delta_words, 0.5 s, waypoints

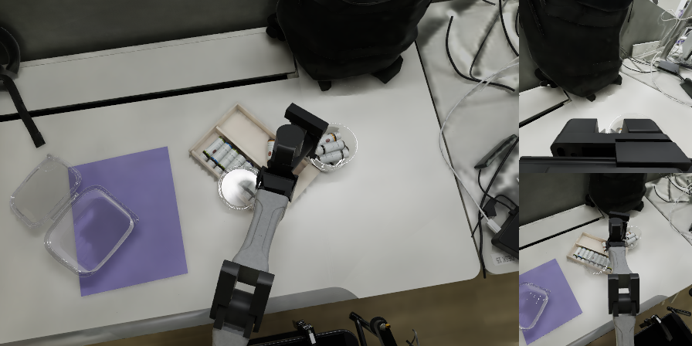R 138 1018 403, 55 34 76, 83 -7 -56, 8. Camera 1089, 0 96 28, 100 0 0

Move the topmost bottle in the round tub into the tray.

R left 3 up 1 near 17 tipnear 1 cw 4 close 8
